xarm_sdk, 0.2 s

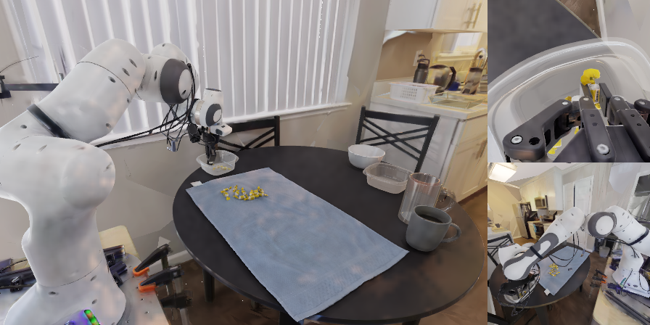R 552 524 22, -4 12 -99, 28 96 11, 14. Camera 58 -499 528, 51 76 -40, 83 -55 0
arm.set_servo_cartesian([551.7, 524.2, 22.1, 173.9, -4.2, 164.3])
arm.set_gripper_position(136)

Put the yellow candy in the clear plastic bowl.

arm.set_servo_cartesian([550.3, 522.0, 23.8, 174.1, -4.2, 164.2])
arm.set_gripper_position(0)
